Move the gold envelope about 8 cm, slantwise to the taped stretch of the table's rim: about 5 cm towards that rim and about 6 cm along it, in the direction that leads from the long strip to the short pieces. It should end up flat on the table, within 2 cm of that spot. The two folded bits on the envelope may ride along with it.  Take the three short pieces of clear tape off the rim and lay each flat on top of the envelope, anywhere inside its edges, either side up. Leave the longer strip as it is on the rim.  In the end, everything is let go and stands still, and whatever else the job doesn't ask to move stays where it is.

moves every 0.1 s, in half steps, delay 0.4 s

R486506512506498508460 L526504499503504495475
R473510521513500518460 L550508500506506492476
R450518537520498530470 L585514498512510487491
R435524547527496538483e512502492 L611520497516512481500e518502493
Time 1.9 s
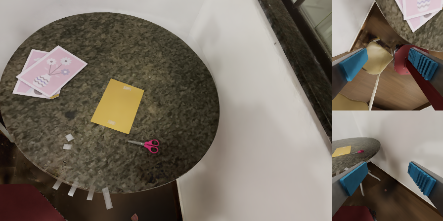C556 R530636218559537572576503435074e439601117 L398636356505600500575496434074e359607336

R428526554529496543493e515506495 L622522496517514480500e521504490
R425526556529494543500 L625520496517514480500
R425526556533496545500 L627520494517516480500
R427526557532496544500 L625522496517516480500
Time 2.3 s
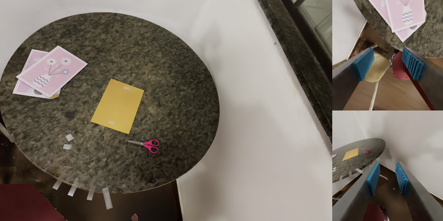C556 R522640224552537577575523438026e440602118 L413637356515599506570494429051e361608335

R426526558530494545500 L624520497516514479500
R427526557530496545500 L625520499517514477500
R427526557530496545500 L625520496519514479500
R429524558532496544500 L624520494517514480500
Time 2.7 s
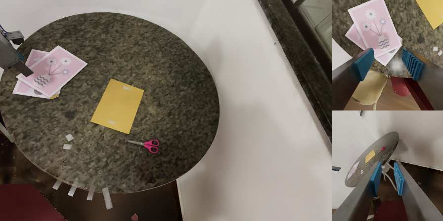C556 R503647238535532588561563453023e443605119 L444642354534593517559493419050e368609331

R429524558532496544500 L625522496516516479500
R429526558530496545500 L626520497519516479500
R436524555530496545500 L621522494519516479500
R443524551531496542500 L613522493516516479500
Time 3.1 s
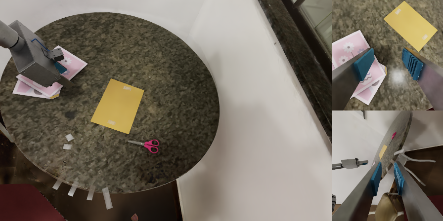C556 R486654251522520595537589473022e446611124 L471647353551583523548494413050e375610326

R463528542519498526500 L585530498509508489500
R479530537509500511500 L564536498
R492532525502500506500 L543538498e543460492
R501530520 L533530498e536462499
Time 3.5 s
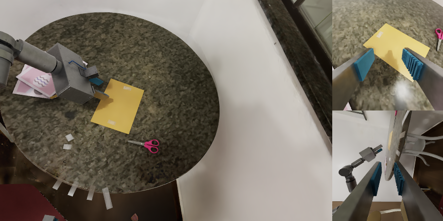C556 R471660263514504599506600495022e451619134 L497653351566571525537498407050e384607320

R505516512 L518514503
R504502505e511504504 L503504503
Re509502498
hold
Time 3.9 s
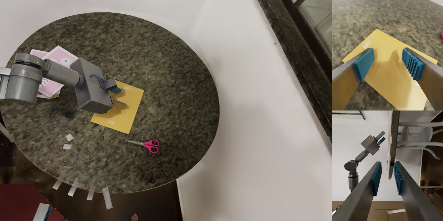C556 R468667268513501599501600499022e453624142 L507661351567570525536499407050e392601317

hold
hold
hold
hold
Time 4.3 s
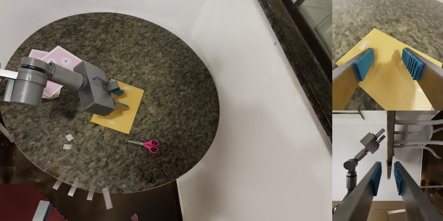C556 R467668269513501599500600499022e455625144 L508661351567569525536499407050e394599317

hold
L500502500
L500504500
L500506500
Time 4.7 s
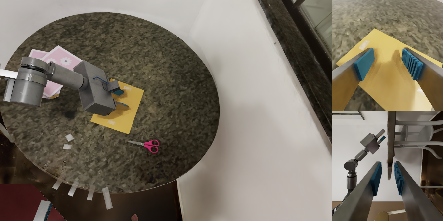C556 R468667269513501599500600499022e455625144 L508661351567569525536499407050e395599317

L500506500502500499500
hold
Le498496510
L500504500e498494510
L498506501
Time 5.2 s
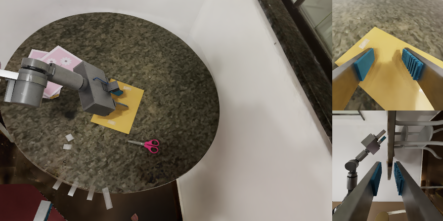C556 R468667269513501599500600499022e455625144 L508662351567569526536500407050e395599317

L500504500
L500504500
L500506500
L502506499
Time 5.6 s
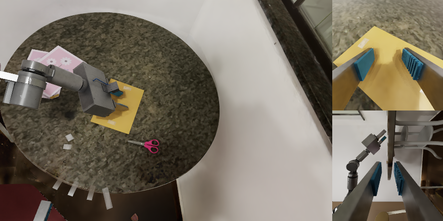C556 R468667269513501599500600499022e455625144 L508663351567569526536500407050e394599317

L502504499
hold
L500504500
L500506500
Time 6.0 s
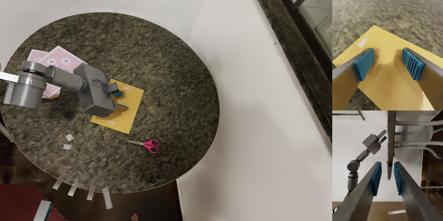C556 R468667269513501599500600499022e455625144 L508664351567569526536500407050e395599317

L500504500
L500504500
L498504501
L498504501
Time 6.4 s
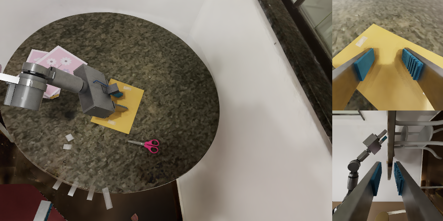C556 R468667269513501599500600499022e455625144 L509664351568569526535500406050e395599317

L500504500
L500506500
L500506500
L500500500
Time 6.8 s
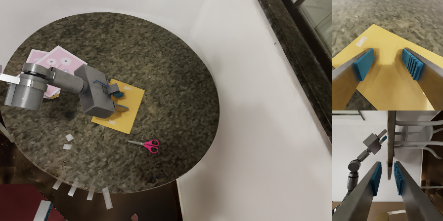C556 R468667269513501599500600499022e455625144 L509665351568569526535500406050e395598317

L500500500
hold
hold
L500504500
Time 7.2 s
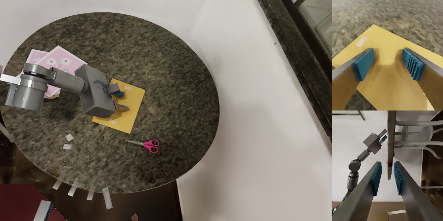C556 R468667269513501599500600499022e455625144 L509664351568568526535501406050e396598316

L500506500
L496506498
L492506497
L482506491
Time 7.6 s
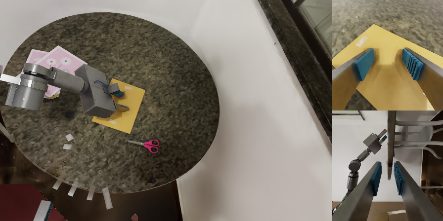C556 R468667269513501599500600499022e455625144 L509665351568568526536500407050e396598316

L477504488
L466508485
L460506481
L456506480
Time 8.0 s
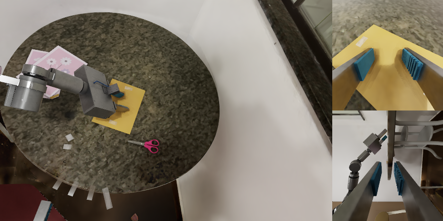C556 R468667269513501599500600499022e455625144 L508664350569568526535500406050e393601317

L451508476
L452506478
L456504480
L464504483e468532480
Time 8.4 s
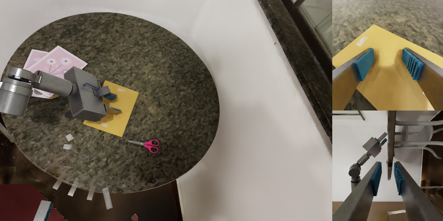C556 R468667269513501599500600499022e455625144 L501664346569568526535500406050e384608319

L471504485e476528475
L485504492
L495504497
L497504500
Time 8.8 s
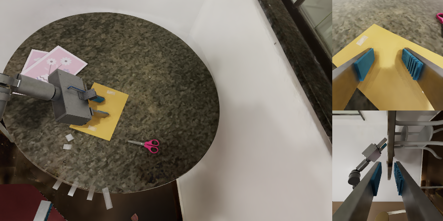C556 R468667269513501599500600499022e455625144 L492665342569568526536500407050e376615319

L497504500
hold
hold
hold
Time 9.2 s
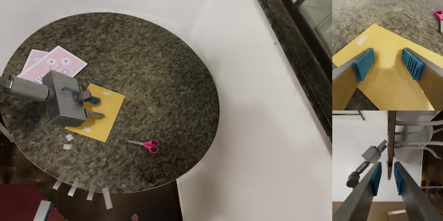C556 R468667269513501599500600499022e455625144 L490665341569568526536500407050e374617317

hold
R504500507 L499478498
R506500516 L497452500
R508500522 L473442515497500505500
R507500523 L449440530493500511500
R507500523 L424452544493500516500e475482542
R508500522 L412462548493500519500e468482543
R506500519 L406464554491498518500
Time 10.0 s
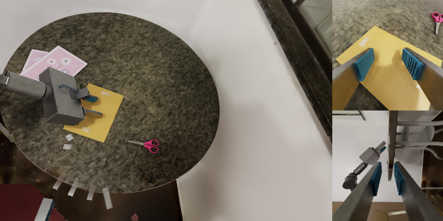C556 R469667272513500599501600500022e455626146 L487659341566571525536500407050e372616320

R503500516 L406464554491500518500
R502500514 L417466547493500516500
R503500513e513506512 L429472540495498515500
R503500513e515506511 L453480525496500511500
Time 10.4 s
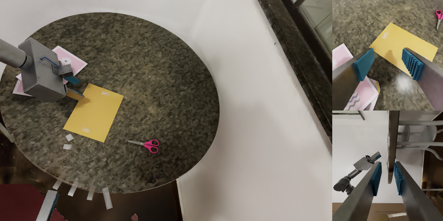C556 R470667277513500599501600500022e456627150 L469649352556580521536499407050e367611330

R502500512 L475488516
R501500507 L490496506
L496500501
hold
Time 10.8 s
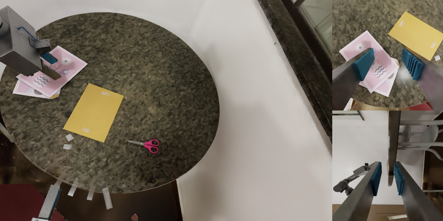C556 R471667280514500599500600500022e457628152 L454643361547586518537499407050e361605338

hold
hold
R500500500502500499478
R500500500502500499478
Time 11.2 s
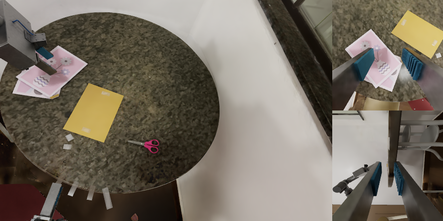C556 R471667280514500599500600500022e458628153 L453642361547586518536499407050e360604339

hold
hold
hold
hold
hold
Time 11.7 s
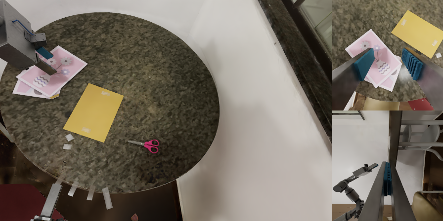C556 R471667280514499599501600501001e458628152 L453642361547586518536499407050e360604339

hold
R501476502488500502500
R500452503479500503500
R504454526467500504500
R505466549458500507500
R503478531478502505500
R501494507
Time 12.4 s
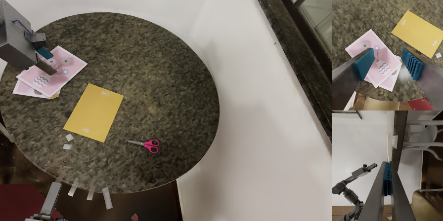C556 R472661281514507599500600493001e452626152 L453642361547586517536499407050e360604339

hold
hold
hold
R510490521488494502500
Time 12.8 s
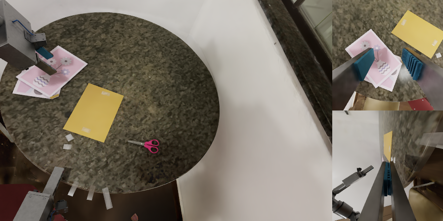C556 R472656288514525596498597475001e439621157 L453642361547586517536499407050e360604339

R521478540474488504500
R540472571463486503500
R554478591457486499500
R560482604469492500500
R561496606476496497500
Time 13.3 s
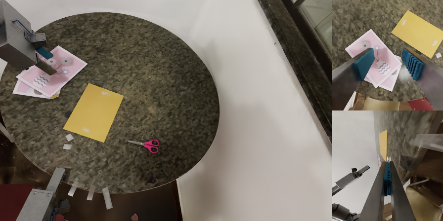C556 R473655292508534594495594466000e443623164 L453642361547586517536499407050e360604339

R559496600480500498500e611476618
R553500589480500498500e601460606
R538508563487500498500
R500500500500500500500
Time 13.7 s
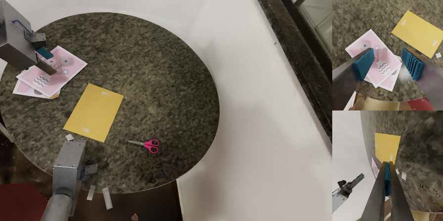C556 R485654312502558582499582442000e463626189 L453642361547586517536499407050e360604339

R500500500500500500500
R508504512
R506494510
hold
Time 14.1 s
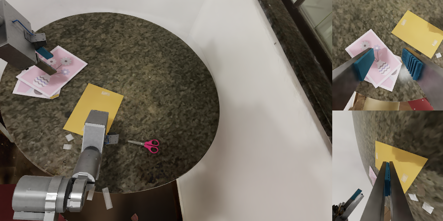C556 R492654323503564577498577436000e477621205 L453642361547586517536499407050e360604339

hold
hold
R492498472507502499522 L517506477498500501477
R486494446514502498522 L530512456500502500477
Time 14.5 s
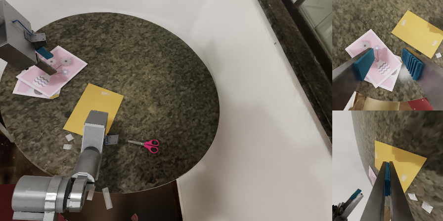C556 R493655324503565576499576435000e477621204 L453642361547586517536499407050e360604339

R477496412520504499509e477548380 L547518429502504499491
R471494388526506499500e472546347 L557522412
R468498380527504498500 L563524401500504497500
R471502377528504499500 L562524403502506499500
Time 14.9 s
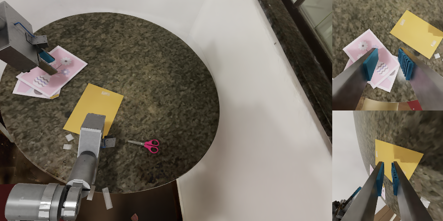C556 R490654319504561579498579439022e474625195 L456643357547586517535499406030e363605337

R475508382533506498500 L562522403502506499500
R478514388536506496500 L563522404e554522425
R482524392537506494500 L553526418500504497500e544522425
R487524398539506496500 L545526430
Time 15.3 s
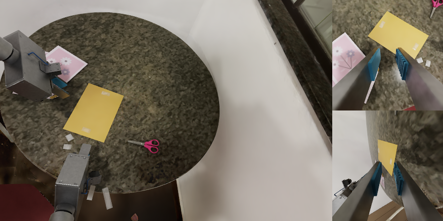C556 R485652295507542590497591458022e464629165 L468648337549586517533500406027e373609327

R492538436531504497500 L531532450
R497554471524502498500 L523534462
R502548496517502499500 L516534473
R504540507512502498500 L515532477
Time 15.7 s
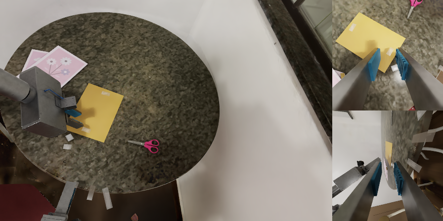C556 R480655272512514598499599486022e453625143 L480654320550585516531499405027e382613315

R502518509507500499500 L508518488e502510477
R503502503 L502504496e500506484
hold
hold
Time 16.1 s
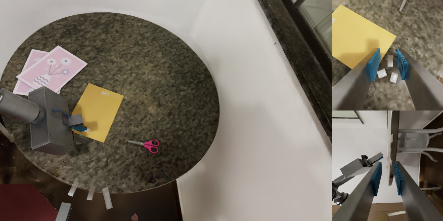C556 R480667269513502599500600498022e453625143 L484661314550585516531499405027e384614310

hold
L498502501
L498504501
L498504501502502499500
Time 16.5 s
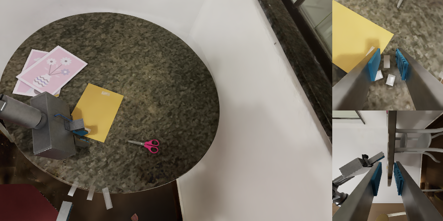C556 R480667269513501599500600499022e454626146 L484662313550585516531499405027e384615308

L497506500
L497504500
L497504500
L497504500e497508487
L497504500e497508487
L497504500
L498504501
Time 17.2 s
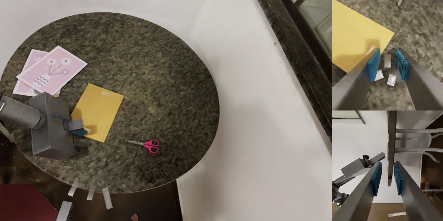C556 R480667269513501599500600499022e454626146 L483663313551585516530500405027e383616307

L498504501
L498506501
L500506500
L500506500
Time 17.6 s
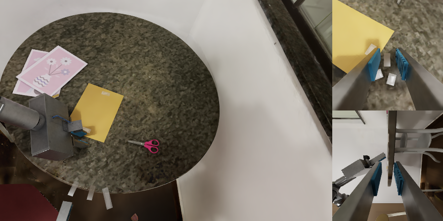C556 R480667269513501599500600499022e454626146 L483663313551585516530500405027e383617306

L500504500
L500504500
L498506501
L500506500
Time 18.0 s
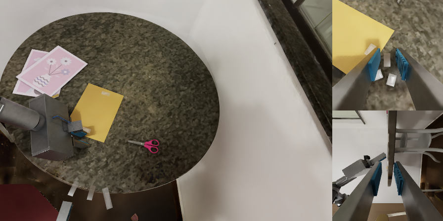C556 R480667269513501599500600499022e454626146 L483664313551584516530500405027e383617306

L500504500
L500504500
L500506500
L500506500
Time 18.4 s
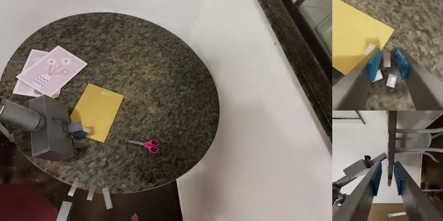C556 R480667269513501599500600499022e454626146 L483665313551584516530500405027e382617306

hold
L498504501
L500500500
L500500500
